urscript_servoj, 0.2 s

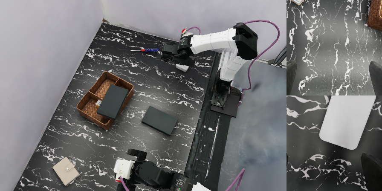R joints 6 84 54 -60 42 91, 250 -367 98, 9 -68 -73, -100 -9 -3, 90. L joints -6 55 48 -18 0 -17, 322 263 230, 90 -9 -43, 3 -96 27, 91. Camera 193 420 1166, 14 -44 -89, -95 -31 0
servoj([0.1122, 1.4590, 0.9441, -1.0400, 0.7385, 1.5860]) # right
rq_move(1) # right
servoj([-0.1116, 0.9530, 0.8375, -0.3182, -0.0052, -0.2941]) # left
rq_move(0) # left

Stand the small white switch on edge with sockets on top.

servoj([0.0551, 1.5173, 0.9798, -1.1322, 0.7612, 1.7368]) # right
